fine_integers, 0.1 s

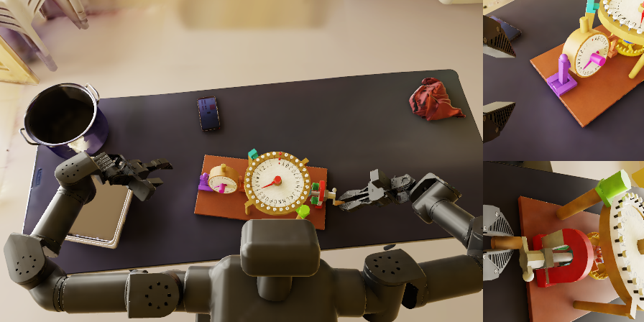R 330 -292 46, -6 72 -69, 97 -12 -21, 17. L 398 344 183, 34 -44 -83, -61 57 -55, 60. Camera -47 52 1351, 39 2 -92, 1 -100 -2
32993,-29243,4606,-18772,-15117,-5731,1707,39827,34393,18298,-11038,26445,-8398,5973

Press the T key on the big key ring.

33003,-29322,5410,-18735,-15154,-5738,1329,39828,34394,18301,-11035,26447,-8400,5998
